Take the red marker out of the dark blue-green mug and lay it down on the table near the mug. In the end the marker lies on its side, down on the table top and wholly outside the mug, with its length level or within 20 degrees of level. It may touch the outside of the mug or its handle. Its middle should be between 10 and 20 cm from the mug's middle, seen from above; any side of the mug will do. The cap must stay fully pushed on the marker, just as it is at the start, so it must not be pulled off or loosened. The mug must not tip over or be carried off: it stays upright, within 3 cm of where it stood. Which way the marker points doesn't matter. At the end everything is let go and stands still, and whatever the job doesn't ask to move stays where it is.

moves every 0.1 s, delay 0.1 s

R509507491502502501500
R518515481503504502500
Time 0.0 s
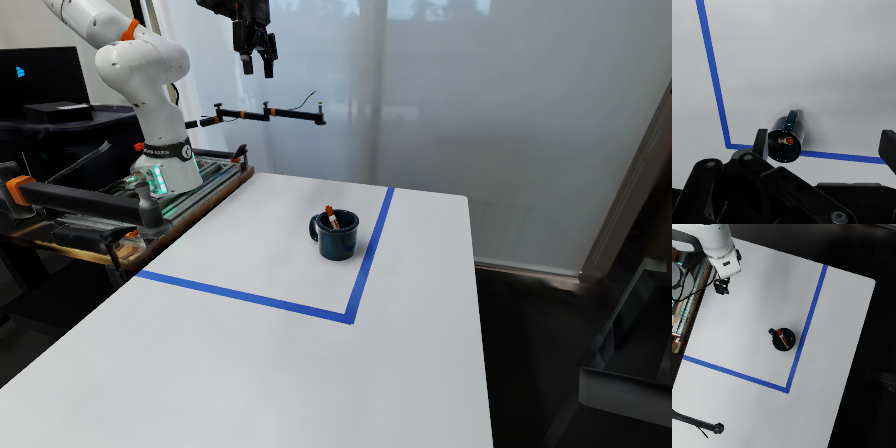C531 R460535470503597475534523591089e340462508

R532526468506508504495
R542534457509512506495
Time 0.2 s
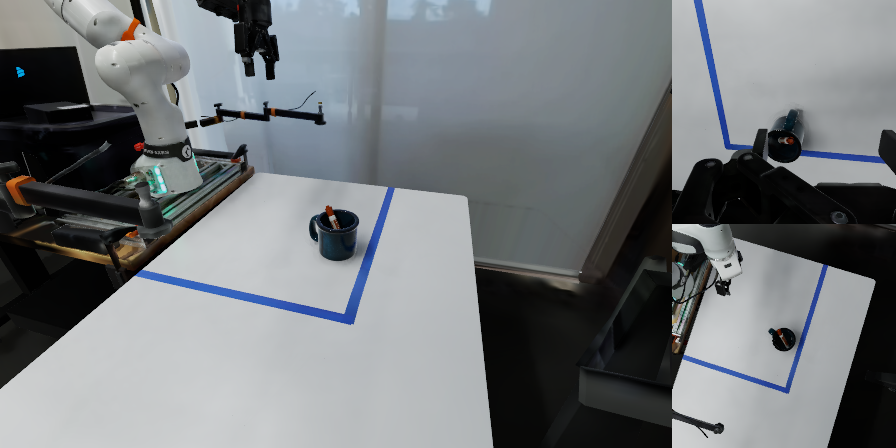C531 R462536468503597476535521591088e343461508

R551540449512516509485
R558544444515519511488
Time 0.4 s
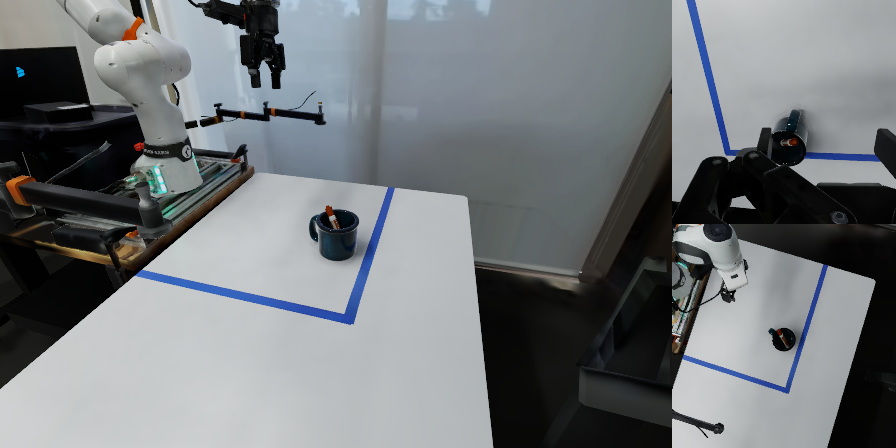C531 R466541463500598480540518590083e352455507

R562547443517522512477
R565551444519523512486
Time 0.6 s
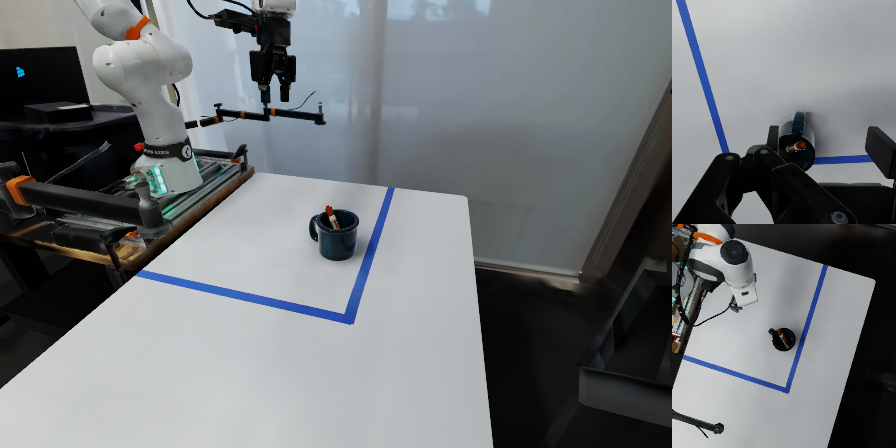C531 R472547455495599486546514587072e366449502

R566554446520524512474
R567555448520525512483
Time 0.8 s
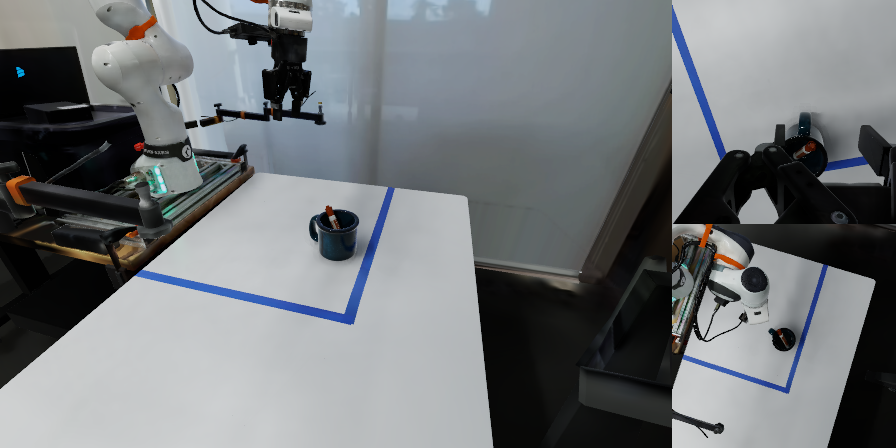C531 R479554447488599496555510583061e383446493

R565557450520524512478
R562558452519523513484
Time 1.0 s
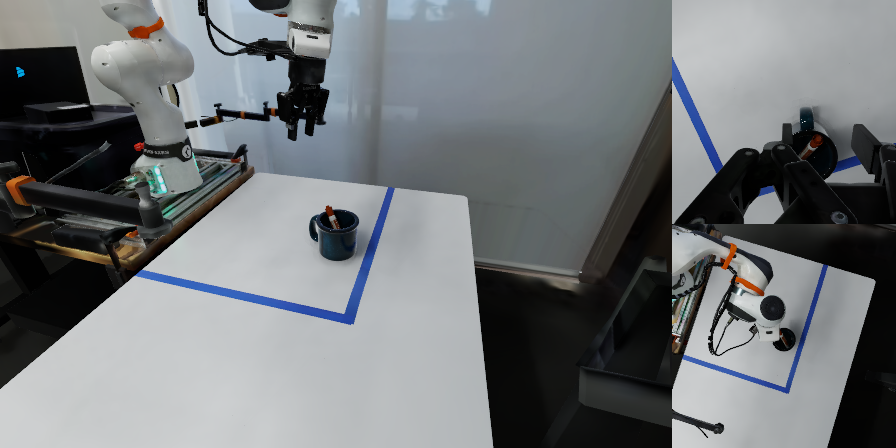C531 R487562440484599507564505577048e399447483

R556559457517521512491
R551560462516519510500
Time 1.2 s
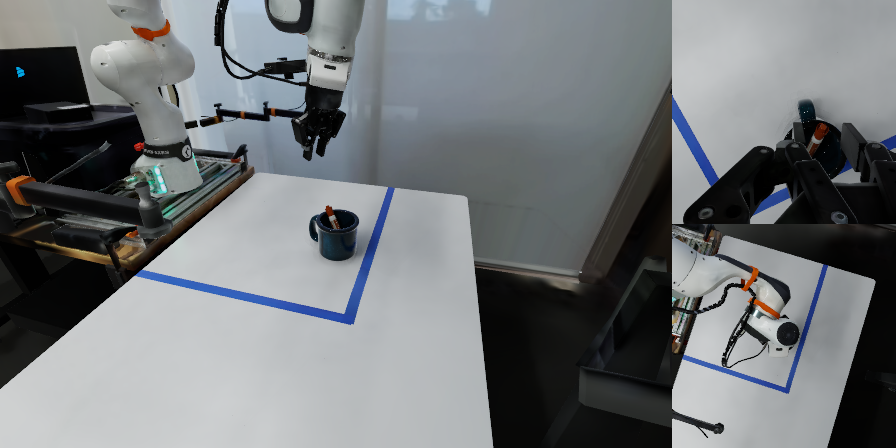C531 R494571433480597517572502570036e414451474

R541556473512515508500
R532551481510511506500
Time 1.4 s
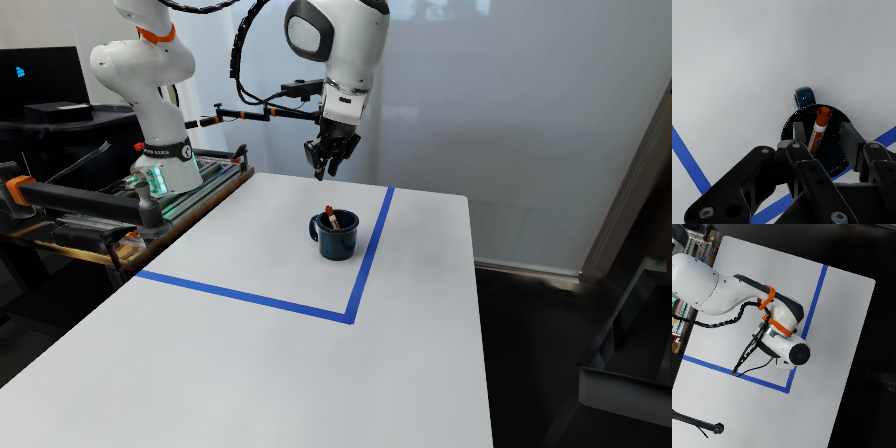C531 R500580428478594526577501563035e425458465

R521539491506507504500
R514528498504505503500
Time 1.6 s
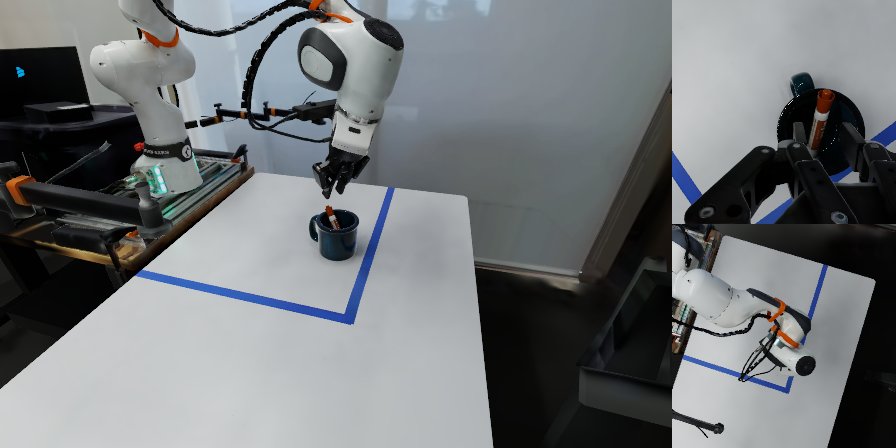C531 R504589425477592530580500560034e432465460

R509513501503504502500
R508503501502503500500
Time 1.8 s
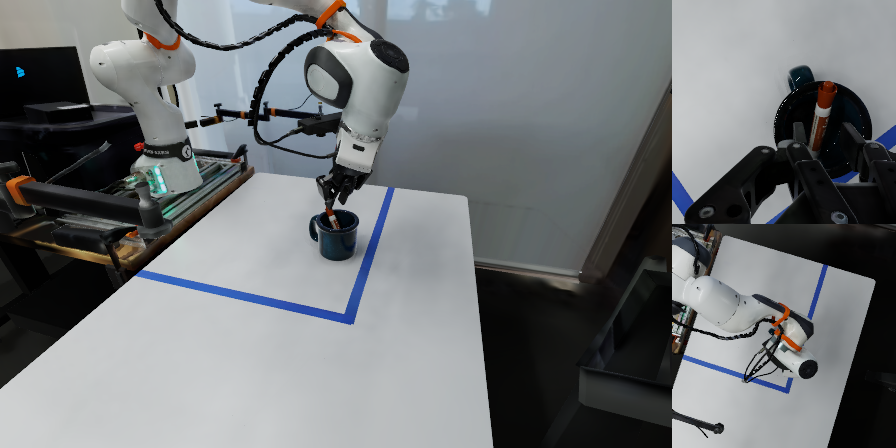C531 R505594425476591532581501559034e435468458

R508497500501503500500
R507495500
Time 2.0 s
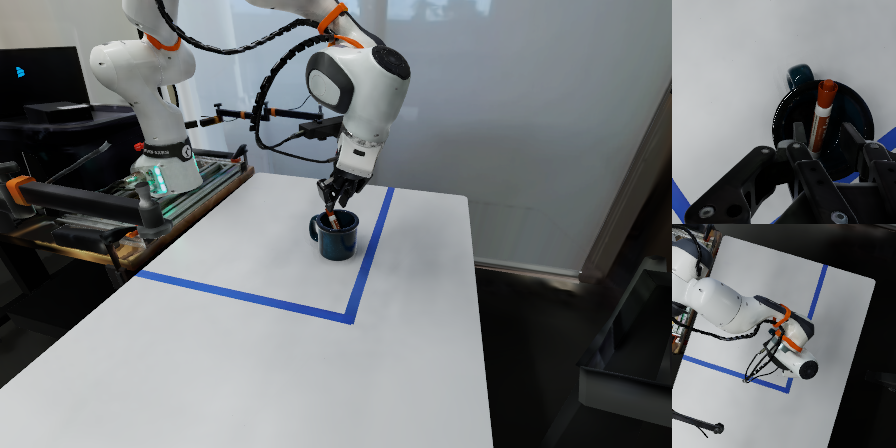C531 R505595425475591533581501559034e436469457

R506496501
R505497501
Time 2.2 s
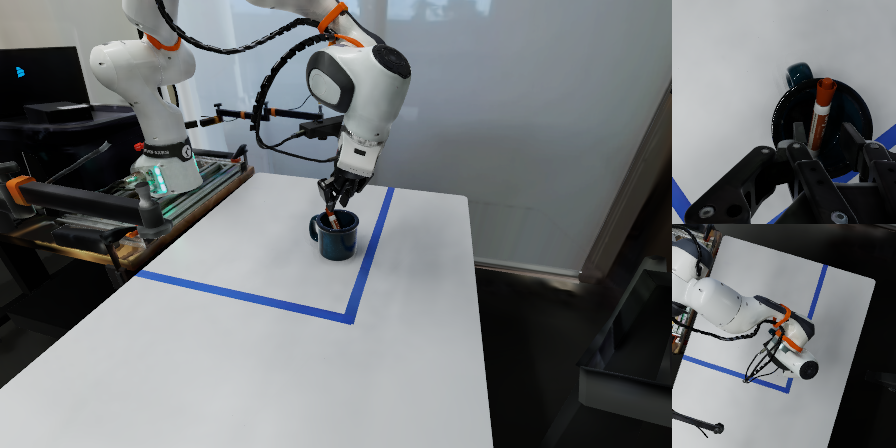C531 R505595424476591532581501559034e436469457

R504497501
R502498501
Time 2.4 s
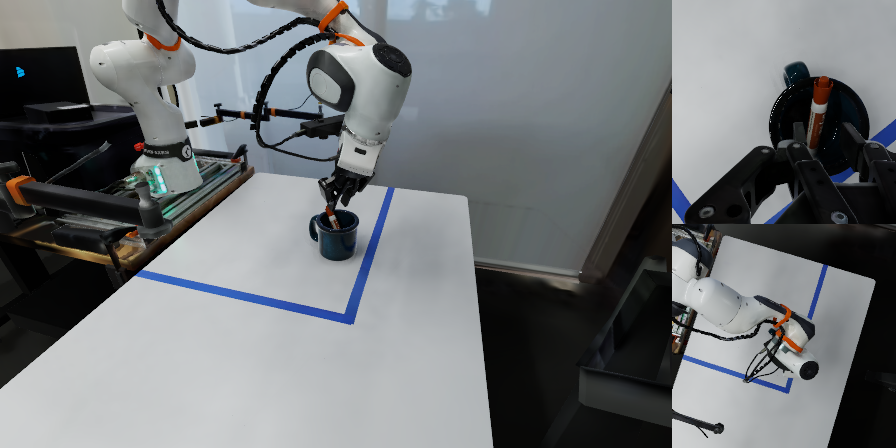C531 R506595425476591533582500558034e436469457

hold
hold
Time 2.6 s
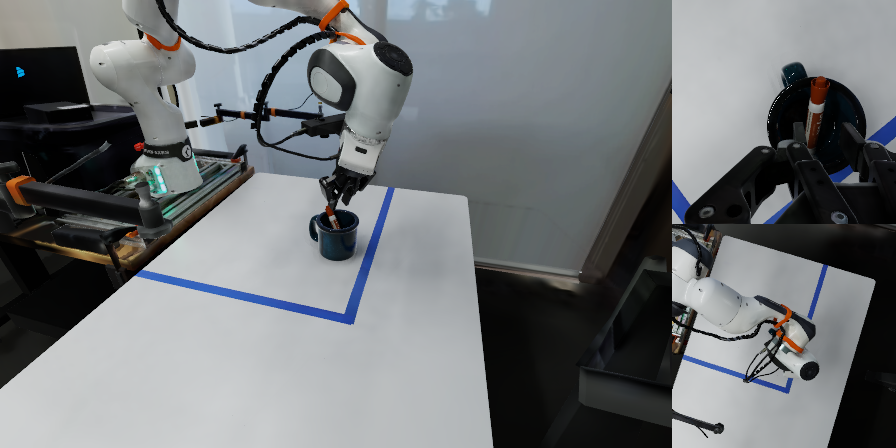C531 R507594425477591533582500557034e436469457

hold
hold
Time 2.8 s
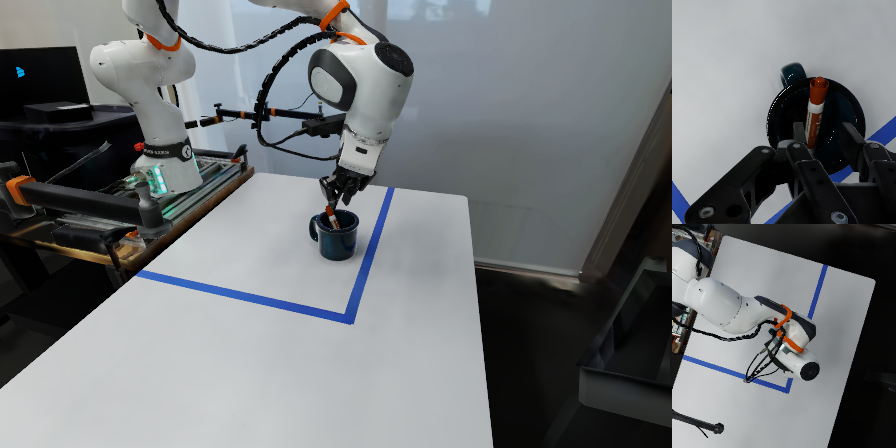C531 R507594425476591534582500557034e436470457

hold
hold
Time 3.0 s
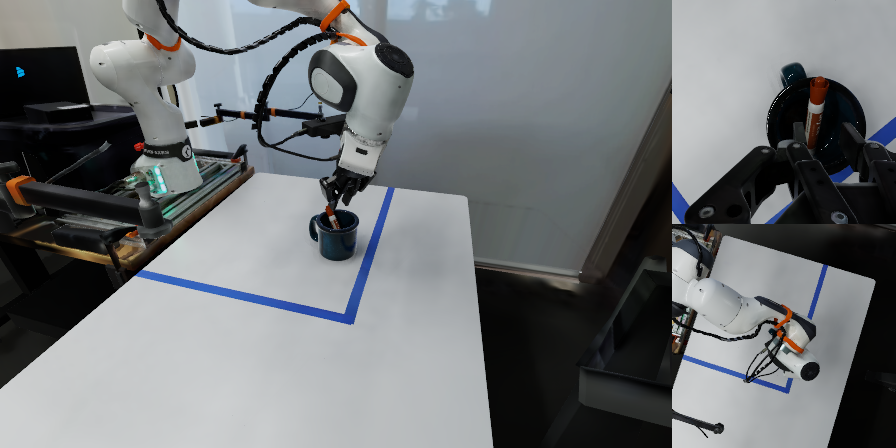C531 R507594425476591534582500557034e436470457

hold
R501511504500501499500
R502522507500503499500
R500534511499503499500
R497542512499503499500
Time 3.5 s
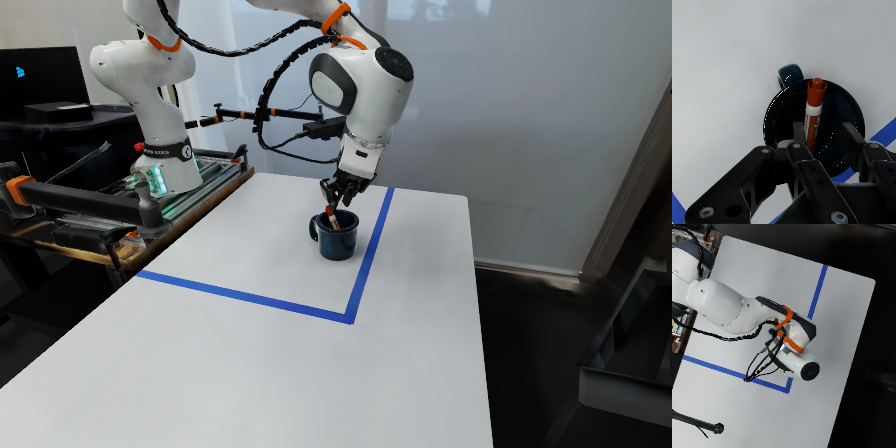C531 R507597426476591535583500556034e437471457

R494541512
R493535510499500498500
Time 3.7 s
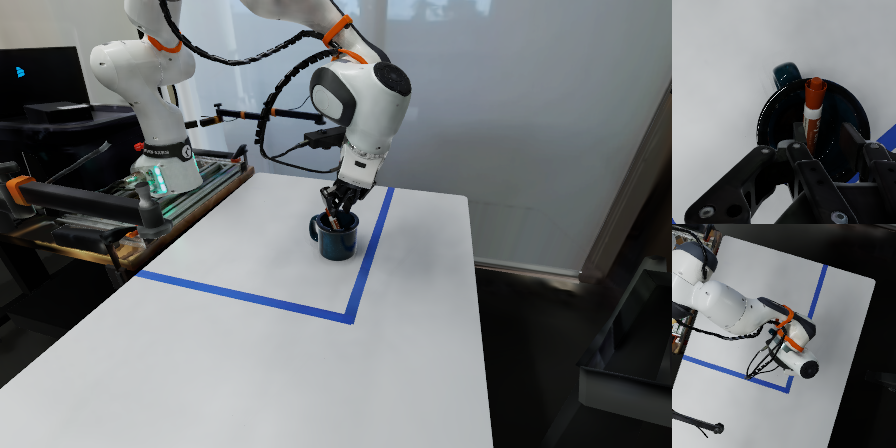C531 R507602428476591535584500555034e439473456

R494526508498500497500
R495518506498500497500
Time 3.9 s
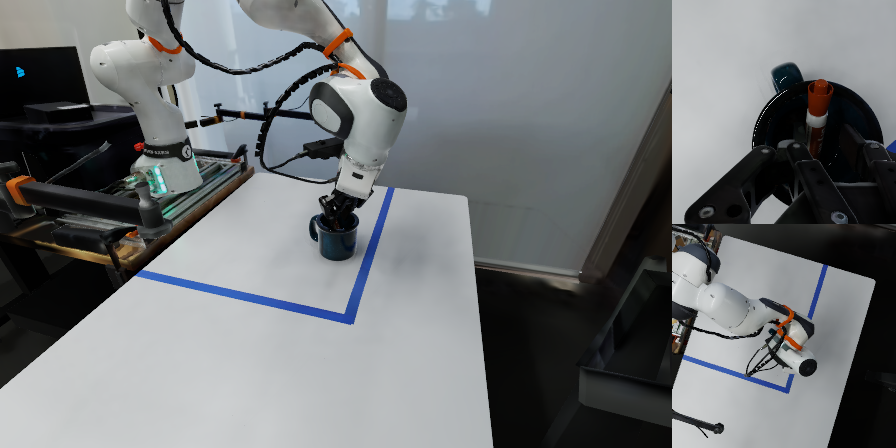C531 R506608429476590536584501554034e440474456

R495511505
R495507503499499498500
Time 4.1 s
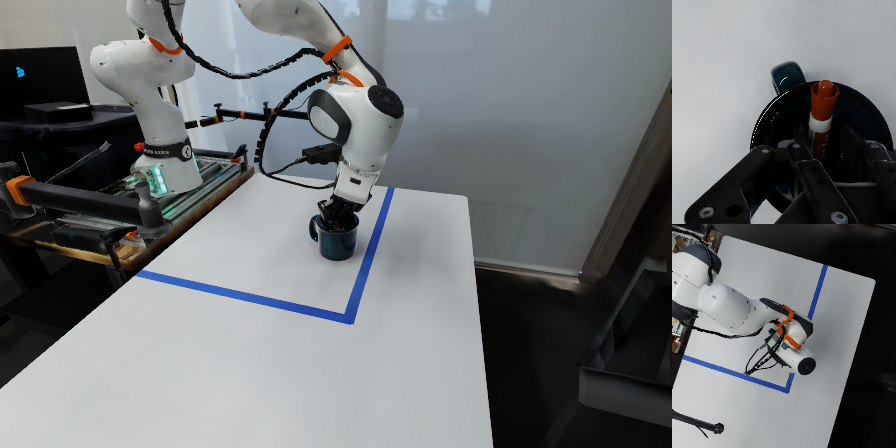C531 R505611430476591535584501554034e441475455

R497505502
R498503501
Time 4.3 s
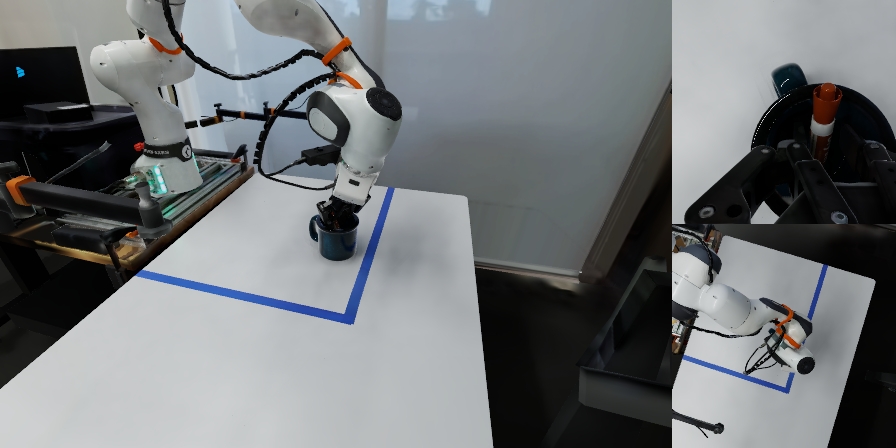C531 R505611430476591535584501554034e441475455

R498503501
R498503501
R498503501
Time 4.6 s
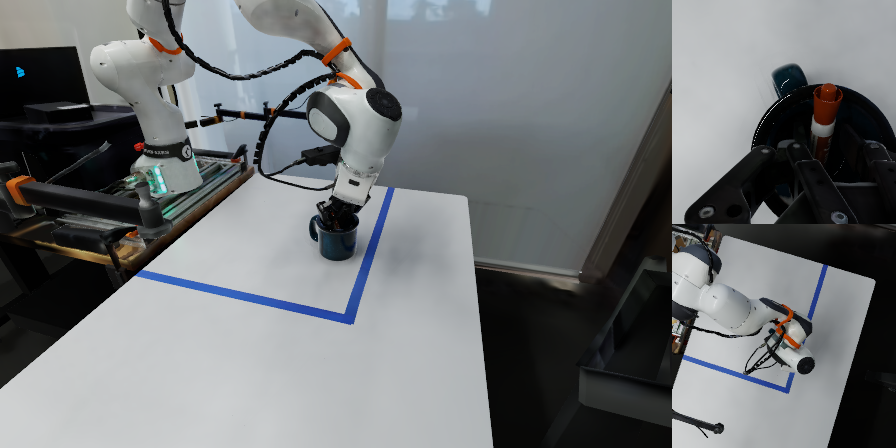C531 R505611430476591535584501554034e441475455

R498502501
R498500501
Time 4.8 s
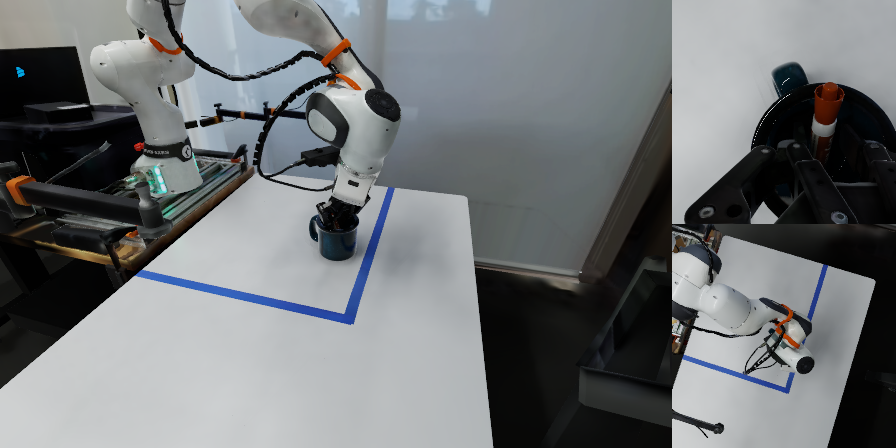C531 R505612430477591535584501554034e441475455

R498498501
R499497500
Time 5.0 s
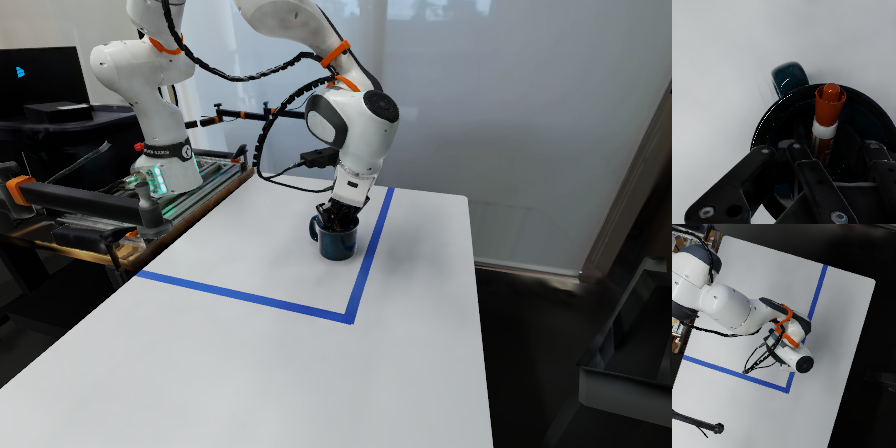C531 R505613430477591534584500554034e441475455

R499496500
R499497500
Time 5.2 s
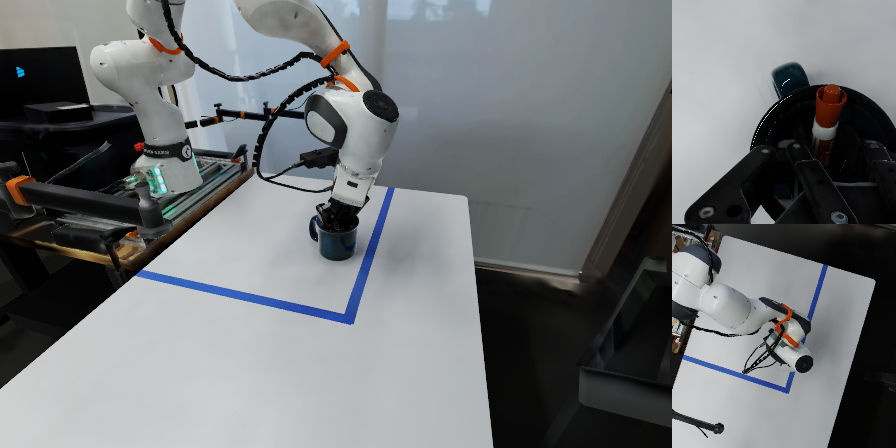C531 R504613431478591534584500555034e440475456

R499498500
hold
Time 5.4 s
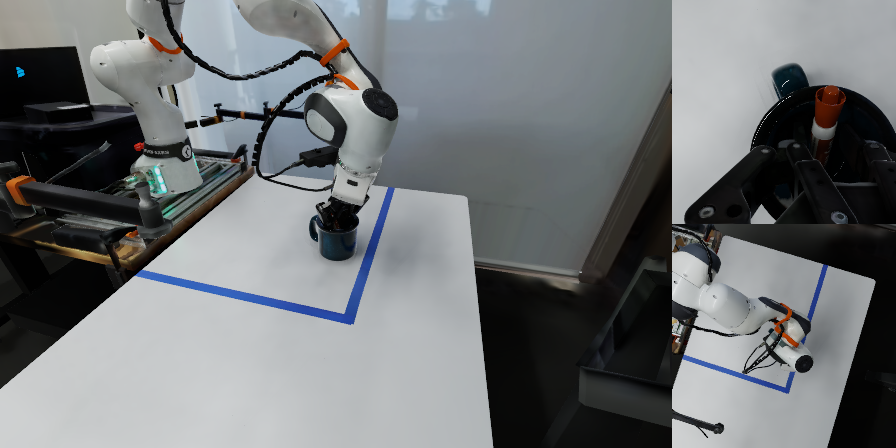C531 R504612431478591534583500555034e440474456

hold
hold
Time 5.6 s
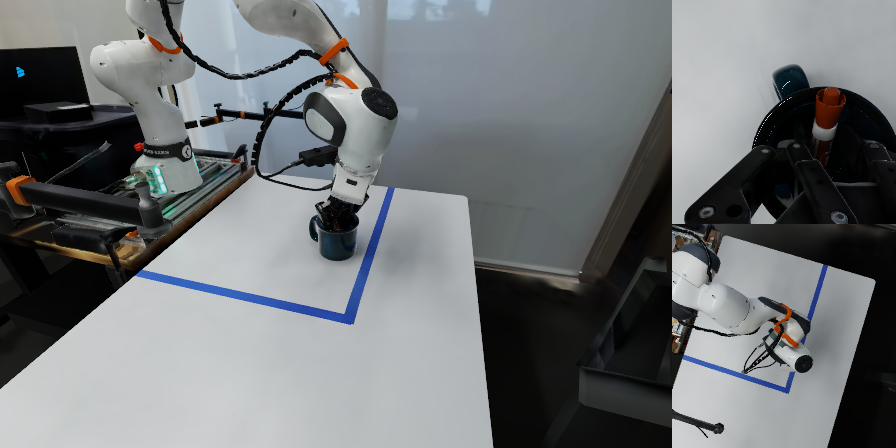C531 R504612431478591534584500555034e440474456

hold
hold
R500501499500500501466
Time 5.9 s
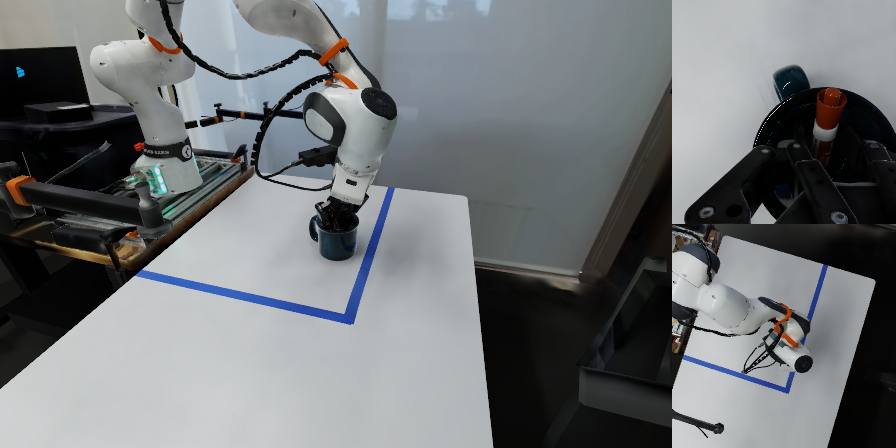C531 R504612431478591534584500555034e440474456

R500501499500500501466
R500501499500500501469
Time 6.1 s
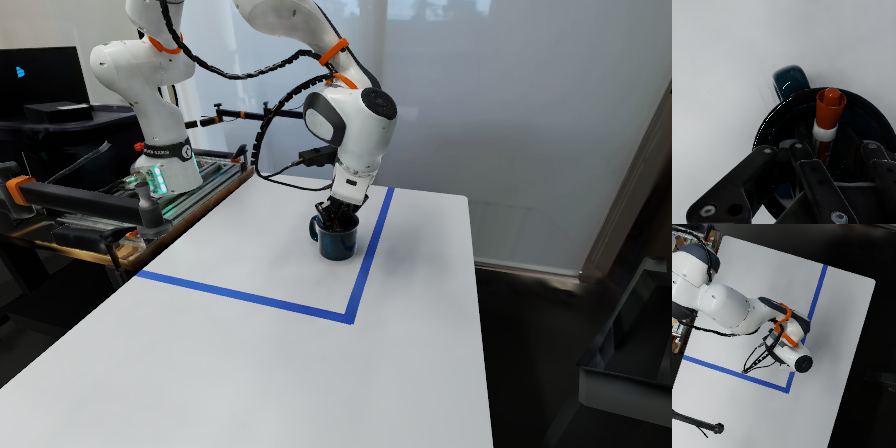C531 R504612431478591534584500555027e440474456

R500501499500500501479
R494491503500500502484
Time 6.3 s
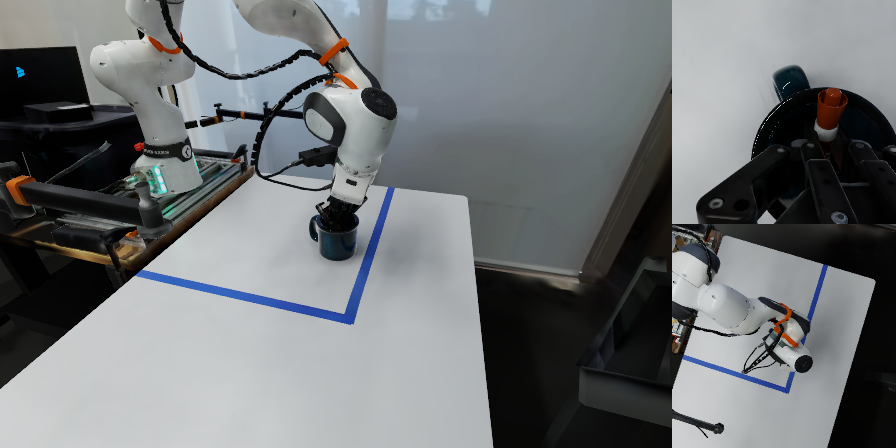C531 R504612431478591534584500555017e440474456

R488482507500501503484
R485466508500501503484
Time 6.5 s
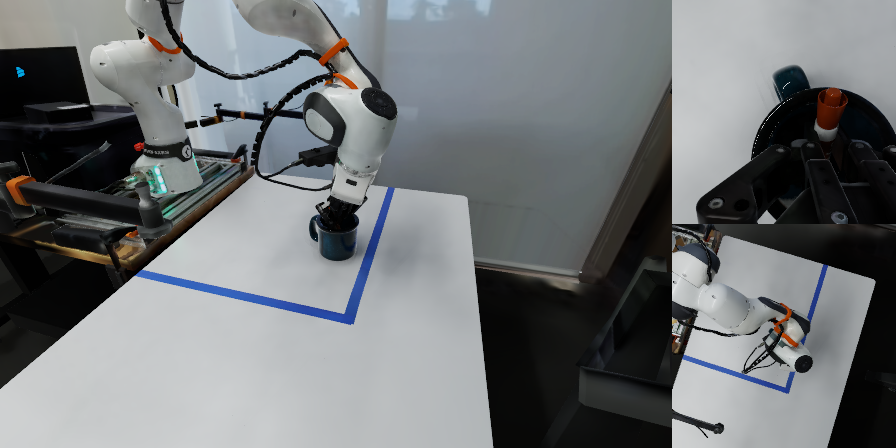C531 R504612431478591534583500555017e440474456

R482452509
R477439499494499497490
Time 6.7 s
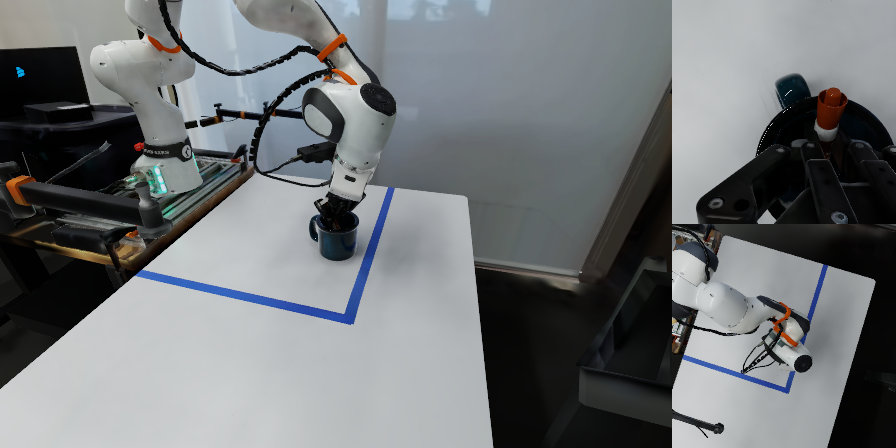C531 R503608432477591535583500555017e438472457

R472431489488497492490
R460438472481495487490
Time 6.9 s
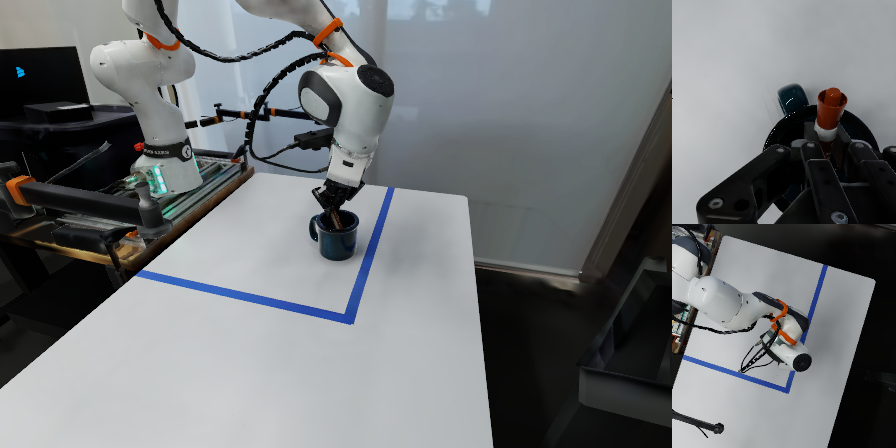C531 R502601431479592533583499556017e434467459

R450448460476493482490
R445473452474492480490
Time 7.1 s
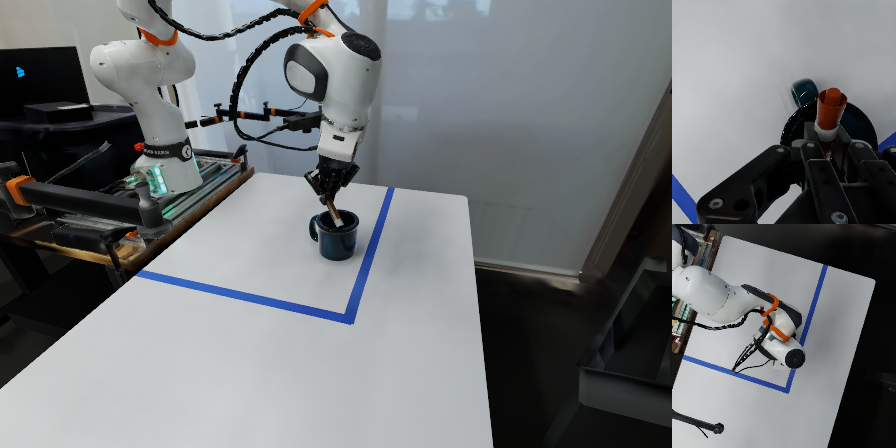C531 R499592426484596524582499558017e426460464

R443493450474491479490
R450521452474491480490
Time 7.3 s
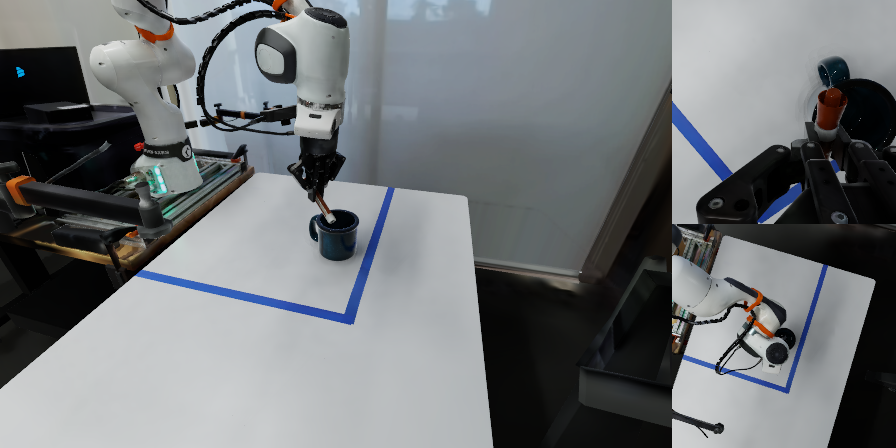C531 R492587418494599510580499561017e417454468

R458542455474491480490
R469561465478492483490
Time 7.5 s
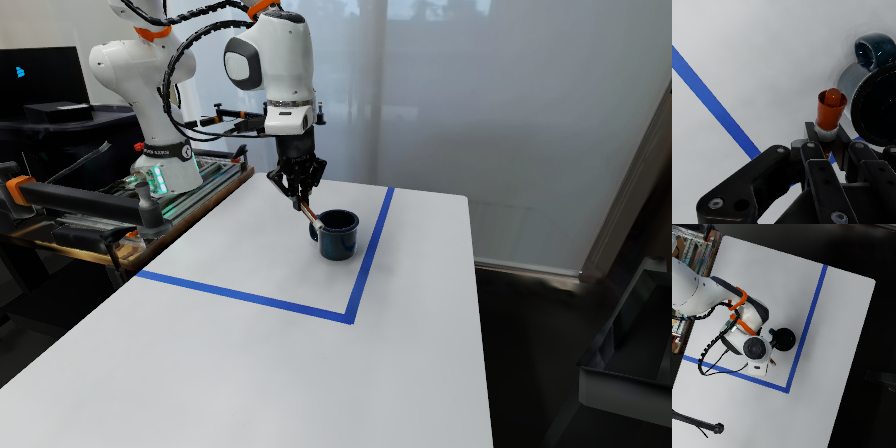C531 R485590409505600496577499564017e412451470

R478573472482493485490
R491575479489495491490
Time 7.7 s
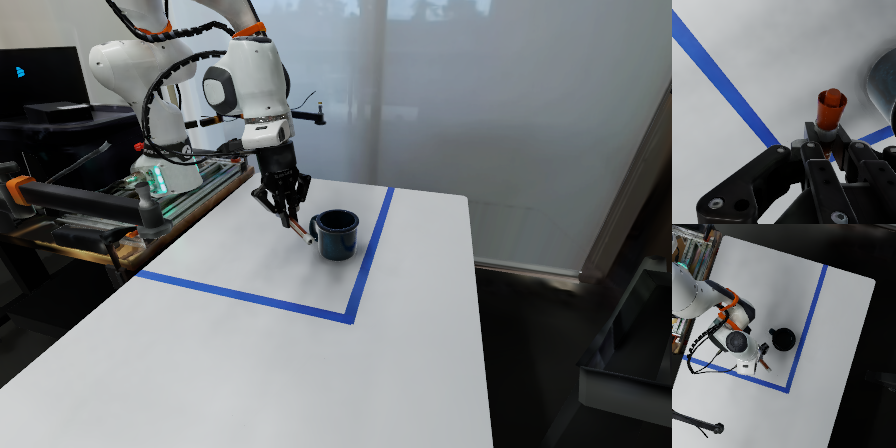C531 R480598404515598484575499566017e413453466

R502574482494497495490
R508561487498498498490
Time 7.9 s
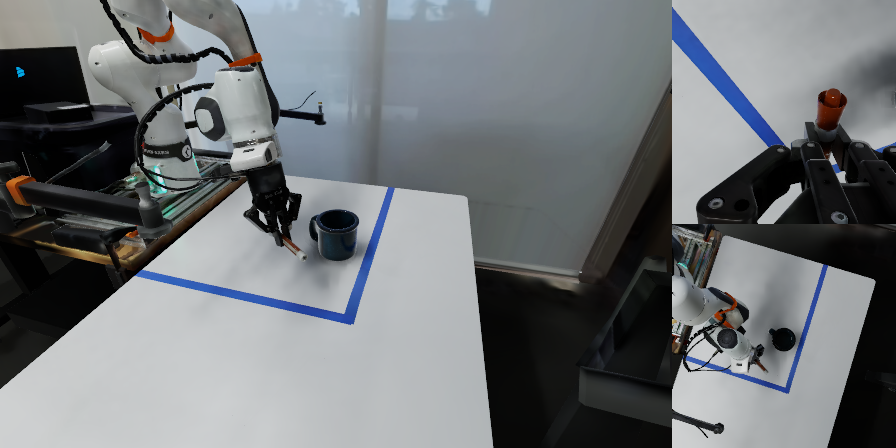C531 R477608402520596479574499567017e419458460

R512549488
R512535489
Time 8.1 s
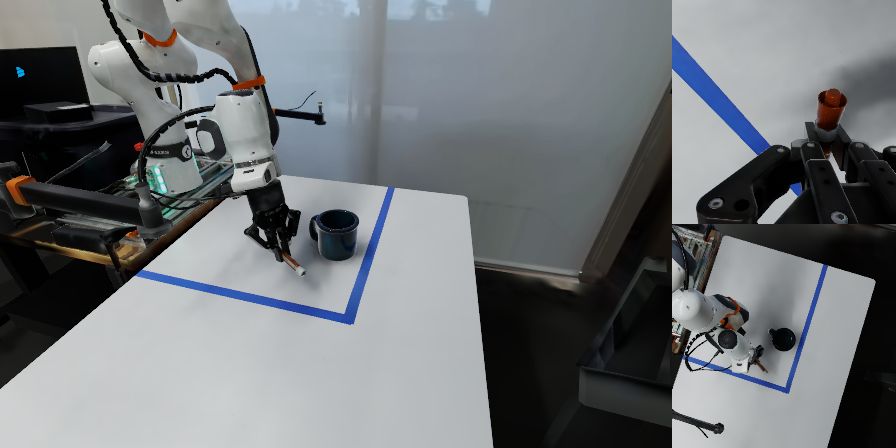C531 R476617402521596479574499568017e425464454

R510526490
R508518491
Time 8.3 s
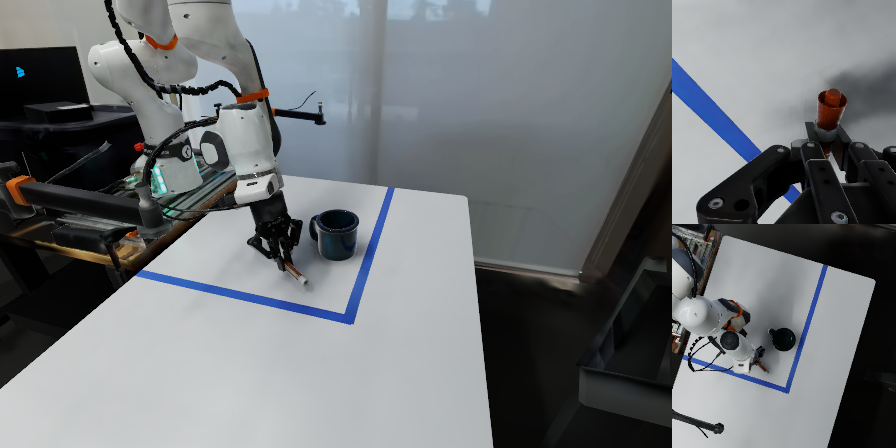C531 R477623401521596479574499568017e428468451

R505513493
R505508494
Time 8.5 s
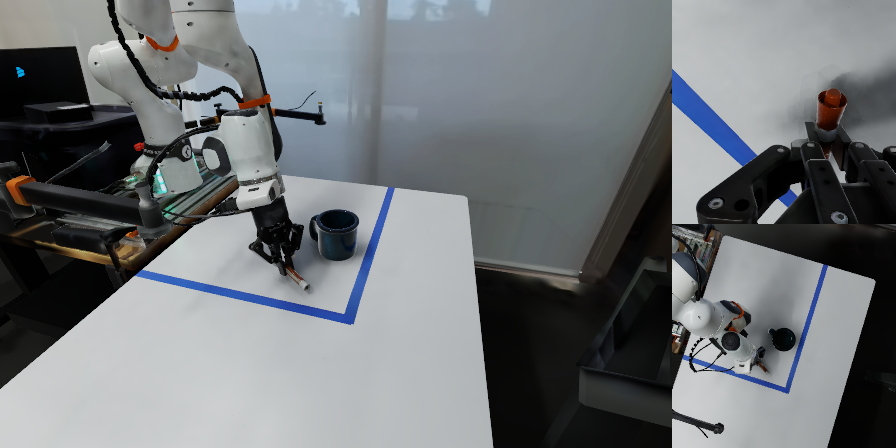C531 R478625401521595479574499568017e430470449

R504505494
R505504494
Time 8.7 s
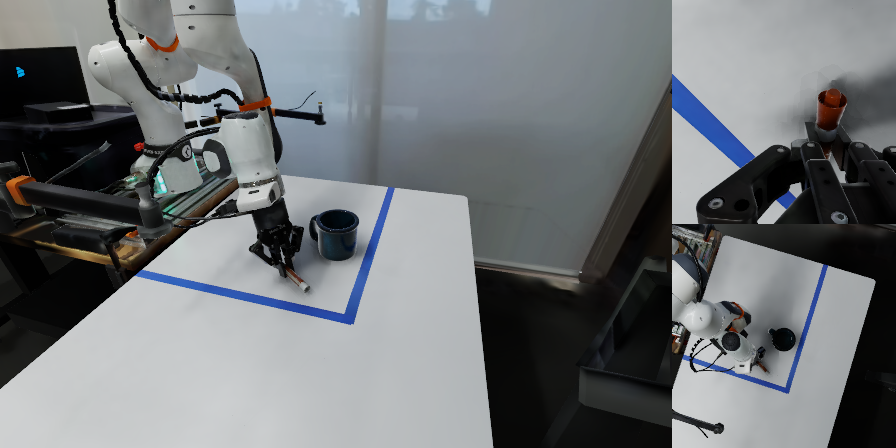C531 R478626401521595479574499568017e430470449

R505503494
R505503494
R504503494
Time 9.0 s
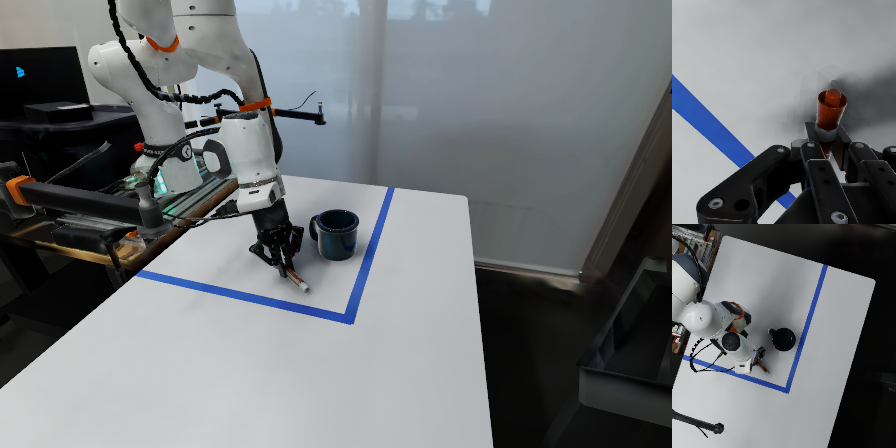C531 R478626401521595479574499568017e431471449

R503503495
R502503497
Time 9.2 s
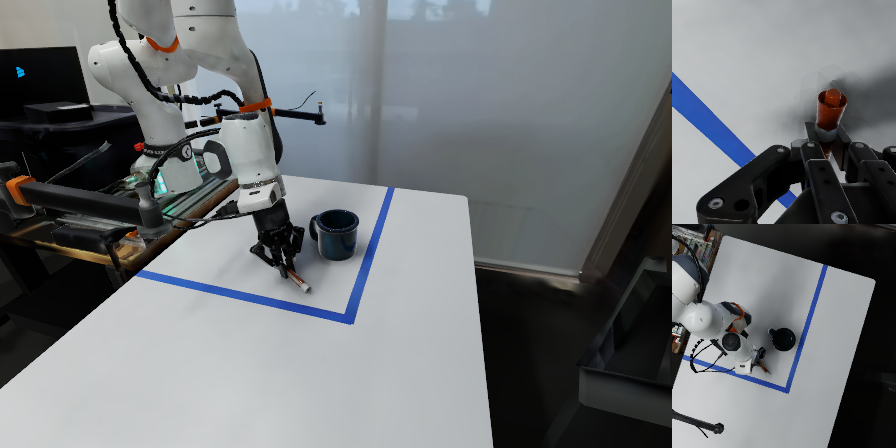C531 R478626400521595478573499568017e431471448

R501502498
hold
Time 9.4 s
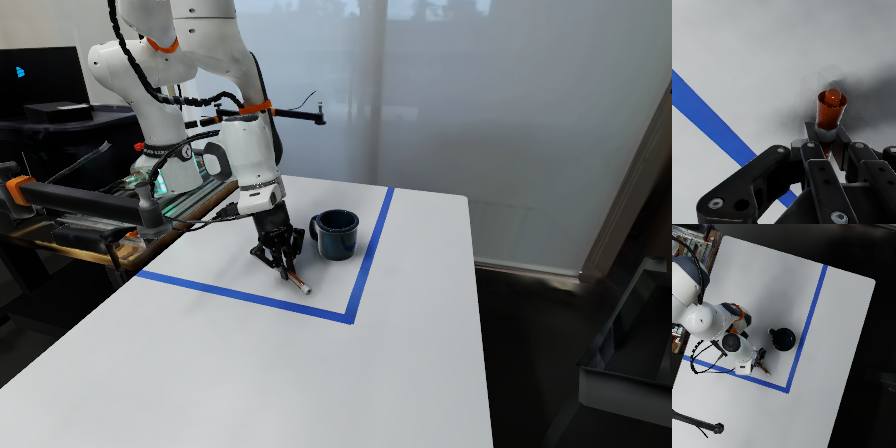C531 R479627399522595478573499568017e431472448

hold
hold
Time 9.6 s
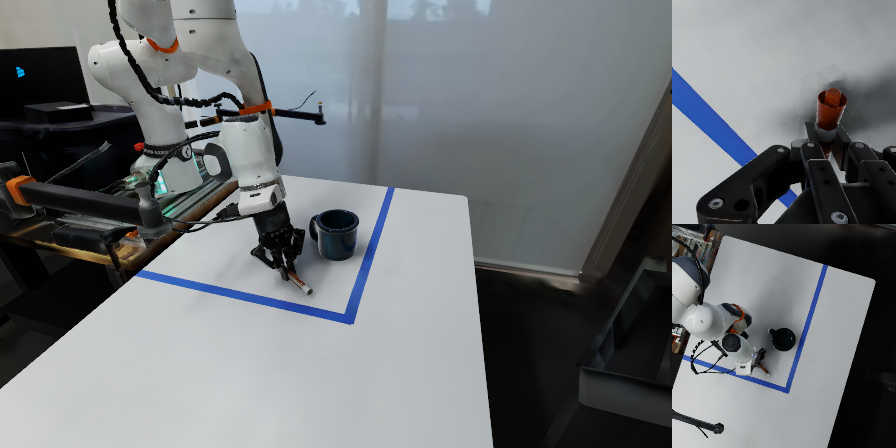C531 R479627399522595478573499569017e431472447

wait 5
R499500501500500501524
R499500501500500501524
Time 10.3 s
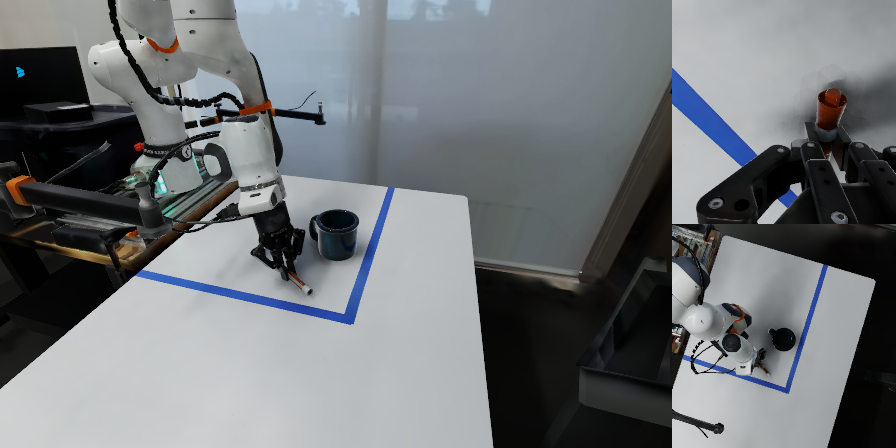C531 R479627399522595478573499569017e431472447

R499494501500500501537
R500487501500500501528
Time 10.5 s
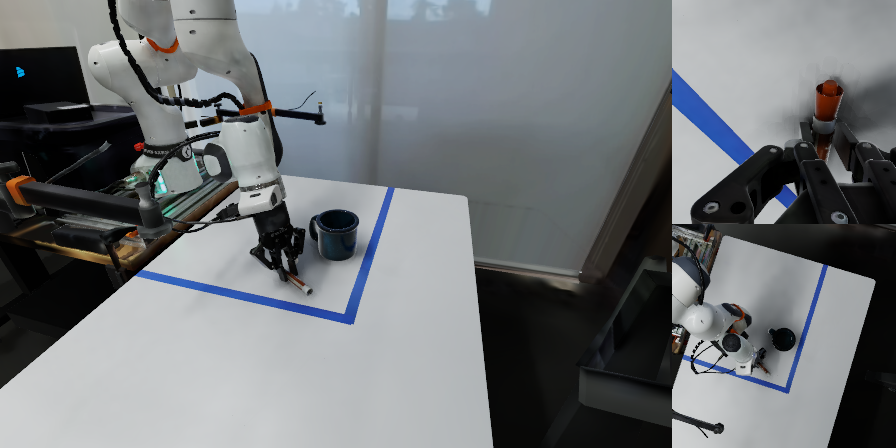C531 R479627399522595478573499569030e431472447

R500474501500500501531
R499462502500500501522
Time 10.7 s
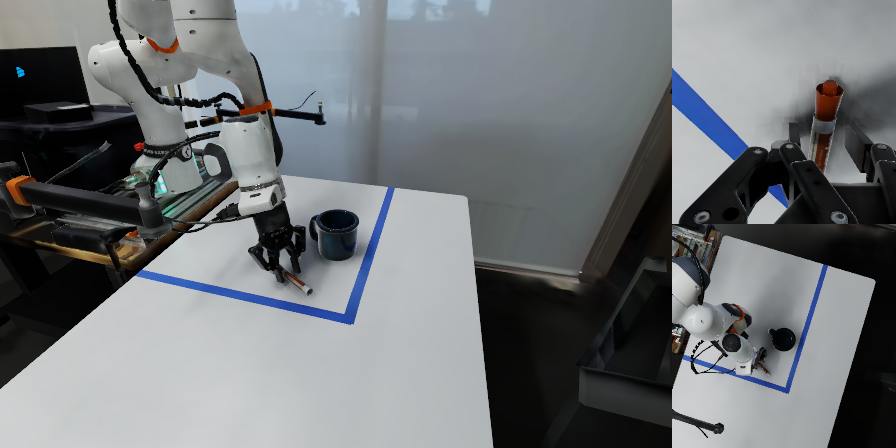C531 R479626399522595478573499569047e431472448

R497449503500500501530
R494441506500500501521
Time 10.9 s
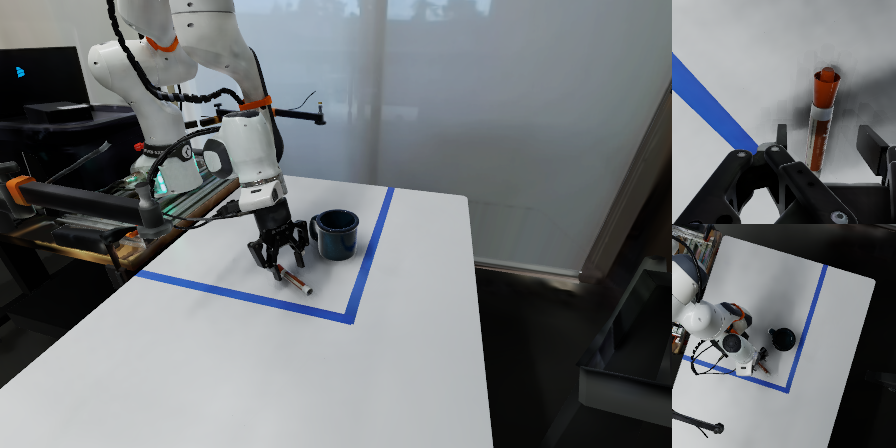C531 R480623398522595478572499569064e429469449

R492442508500500501522
R490446510500500501513
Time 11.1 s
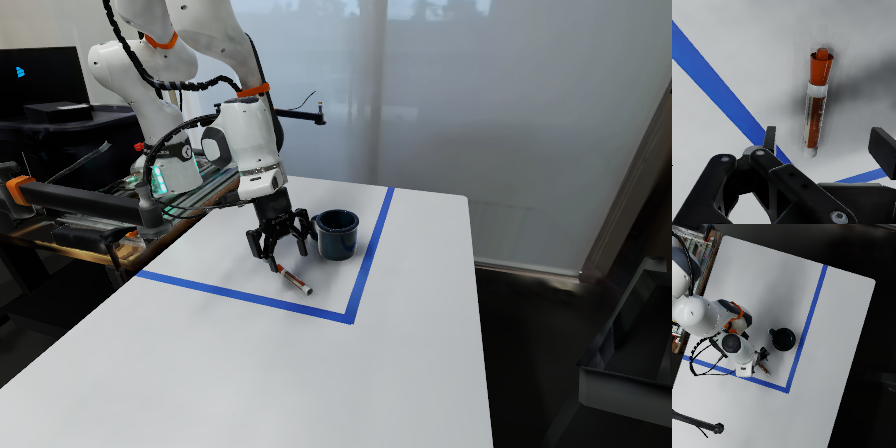C531 R481616398522595478572499569080e425464453

R489462510500500501506
R490476509
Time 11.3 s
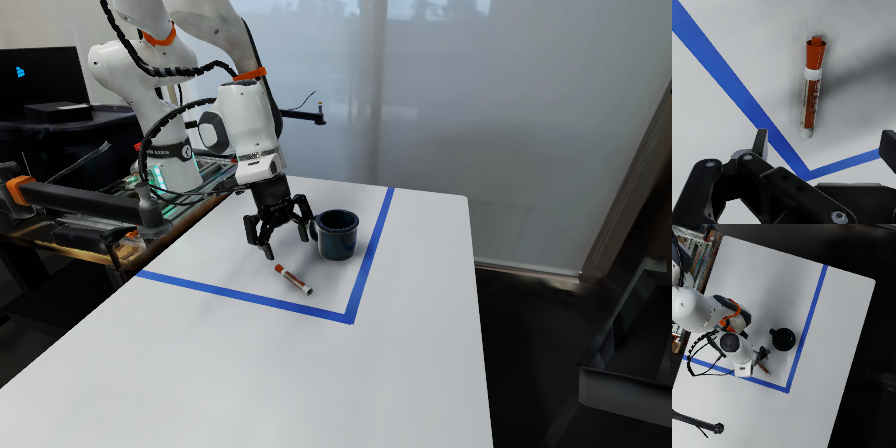C531 R481609398523595477572499569089e421460457

R490488508
R492494506
